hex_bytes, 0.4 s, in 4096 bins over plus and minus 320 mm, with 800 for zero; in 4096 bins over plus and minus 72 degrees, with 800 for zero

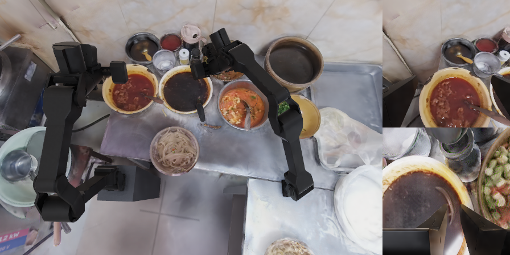R 58 786 484, -46 85 25, 84 33 43, 15. L -276 595 393, 3 62 79, 100 -2 -3, 86. Camera 883, 1 96 29, 100 -1 0

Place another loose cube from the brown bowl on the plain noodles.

8E8A007A1806895915D4C800800800800800800000
